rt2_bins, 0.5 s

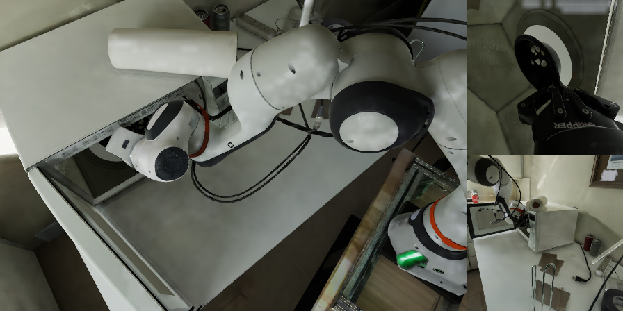R 777 290 103, 74 -3 -68, -59 45 -67, 10. Camera 277 420 864, 28 -35 -89, -79 -61 0

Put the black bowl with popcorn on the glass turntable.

0 128 128 128 128 128 127 155
